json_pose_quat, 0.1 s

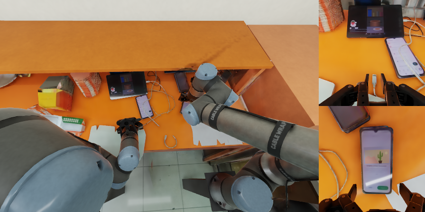R 447 -235 73, 5 -2 -100, -38 -93 0, 87. L 365 121 52, 75 12 -65, 16 -99 0, 28. Camera 71 -7 759, 48 -5 -87, -6 -100 3
{"right": {"position": [0.447, -0.235, 0.073], "rotation": [0.004, 0.981, -0.191, 0.026], "gripper": 0.087}, "left": {"position": [0.365, 0.121, 0.052], "rotation": [0.036, -0.904, -0.072, -0.419], "gripper": 0.028}}

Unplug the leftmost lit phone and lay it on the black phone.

{"right": {"rotation": [0.005, 0.981, -0.191, 0.025], "gripper": 0.088}, "left": {"position": [0.363, 0.122, 0.056], "rotation": [0.035, -0.904, -0.072, -0.419]}}
